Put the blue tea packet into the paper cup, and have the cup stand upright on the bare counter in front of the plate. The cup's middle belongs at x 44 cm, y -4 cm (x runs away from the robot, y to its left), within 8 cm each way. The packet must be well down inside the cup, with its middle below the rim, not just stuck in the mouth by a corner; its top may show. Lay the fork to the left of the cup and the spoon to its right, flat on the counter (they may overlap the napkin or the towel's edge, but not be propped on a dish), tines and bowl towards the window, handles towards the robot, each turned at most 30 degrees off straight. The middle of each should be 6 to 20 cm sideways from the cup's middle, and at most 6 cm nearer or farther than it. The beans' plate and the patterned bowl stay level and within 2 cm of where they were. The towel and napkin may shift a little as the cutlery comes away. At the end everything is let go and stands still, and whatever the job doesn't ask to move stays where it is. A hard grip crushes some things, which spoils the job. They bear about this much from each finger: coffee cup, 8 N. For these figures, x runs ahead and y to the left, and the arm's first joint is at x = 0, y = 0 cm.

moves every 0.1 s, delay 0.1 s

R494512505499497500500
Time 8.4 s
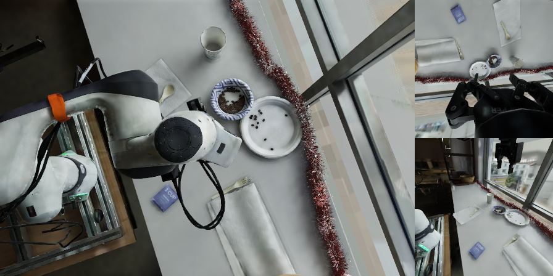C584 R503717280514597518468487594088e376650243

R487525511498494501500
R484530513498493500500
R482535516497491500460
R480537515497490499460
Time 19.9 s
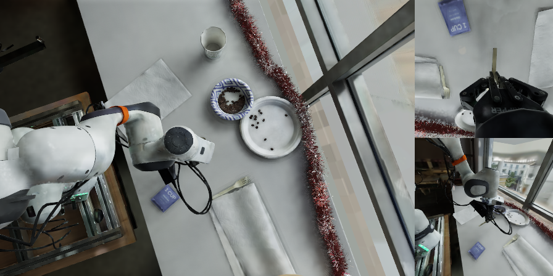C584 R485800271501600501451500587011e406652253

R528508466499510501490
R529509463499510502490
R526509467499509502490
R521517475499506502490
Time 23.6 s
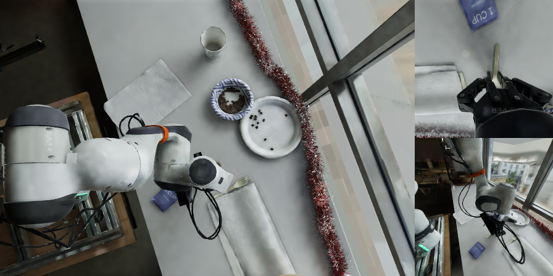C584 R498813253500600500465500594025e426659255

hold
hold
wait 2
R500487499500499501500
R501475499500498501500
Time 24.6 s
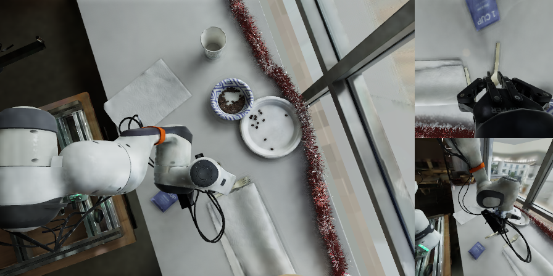C584 R502805252501600500464500593025e421657253

R533499477500494502500
R534505476500494503500
R528509481500495503500
R526512484500496503500
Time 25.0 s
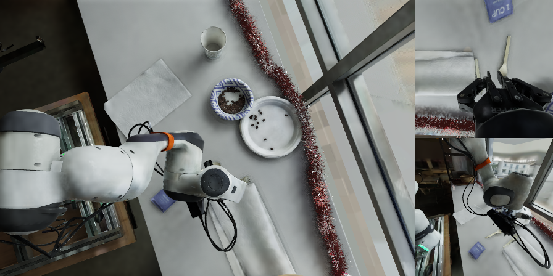C584 R509802246503600500460501592025e422657252

R523512488501496503500
R522511490501496503500
R520509491501497503500
R518509492502497503500
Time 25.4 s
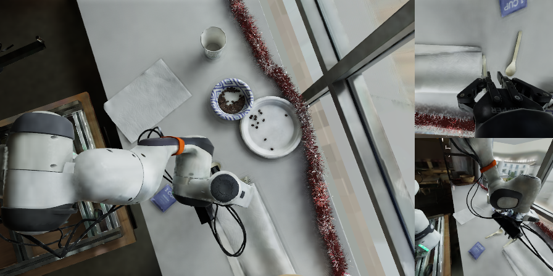C584 R515803242502600498458502591025e427660252

R516509494502498503500
R515509494502498503500
R515508495502498503500
R514508496502498503500
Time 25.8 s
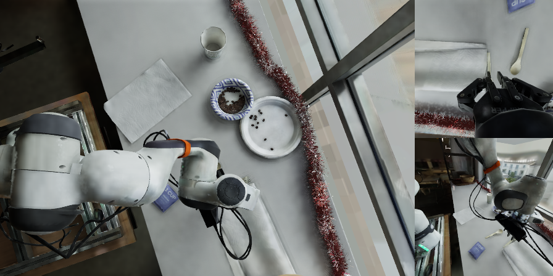C584 R518803239502600498457503590025e429661251

R512508497503498503500
R509508499503498502500
R507508500503498502500
R506508501503499502500
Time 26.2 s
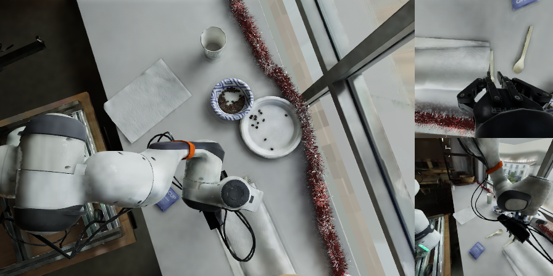C584 R520803238501600498456503590025e431662251

R506508502502499502500
R506508502502499502500
R505507502502499502500
R504505502
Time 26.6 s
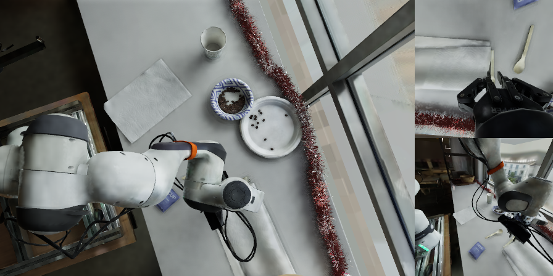C584 R520804238501600499456502590025e432663251

R502503501
hold
hold
R499498501
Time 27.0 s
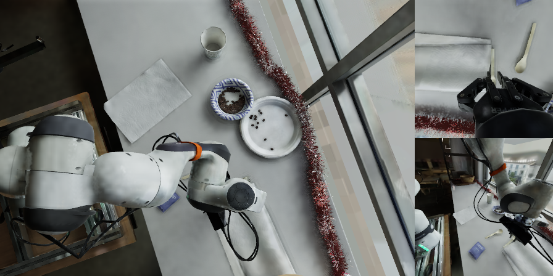C584 R522806238499600500455500589025e434664251

R498498501
R498498500
R498498500
R498498500
R498498500
R498498500
R498498500
R499508502500497500500
R499518503500495500500
R500522503500495500500
R501524502500497500500
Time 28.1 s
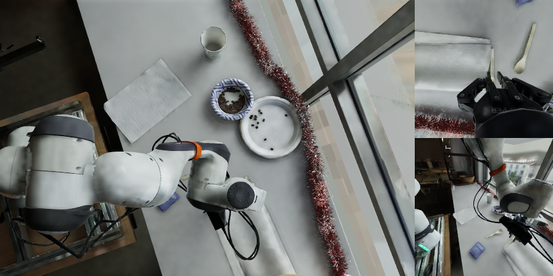C584 R521807239499600500453499588025e434664251

R504521501
R507517499
R508512499499499497500
R509509498499499497500
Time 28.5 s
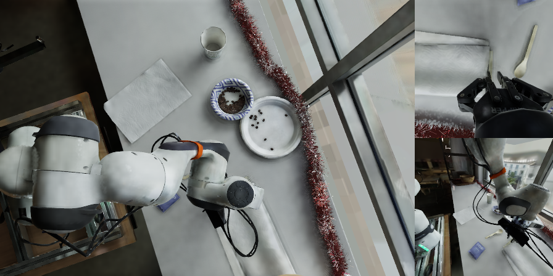C584 R519811240497600501452498587025e436666251

R509508498499499497500
R509508498499499497500
R509508498499499497500
R507507499
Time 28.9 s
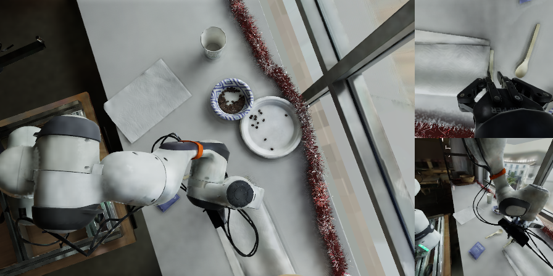C584 R520811240498600500451499587025e437666251

R505505499500500499475
R503503500500500499475
R502500500500500500479
R501499500500500500488
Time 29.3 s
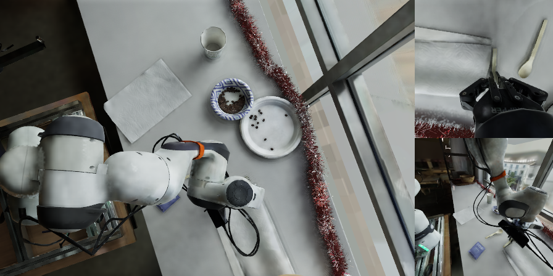C584 R522813240499600500451500587011e438667251

R500499500500500500491
R499499500500500500491
R499499500500500500491
hold
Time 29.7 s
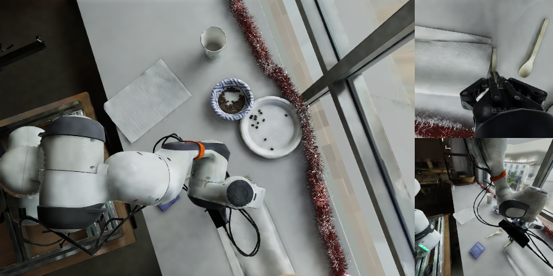C584 R522813239500600500451500587010e438668251

hold
hold
hold
R497477505
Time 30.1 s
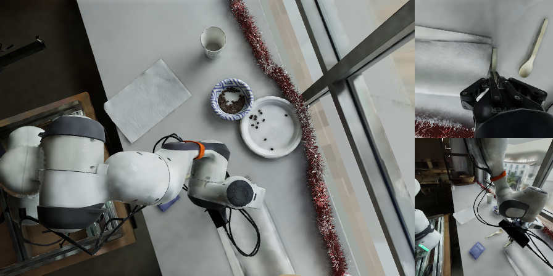C584 R522813239500600500451500587010e438667251

R495454510
R495456510
R492464508
R489479503
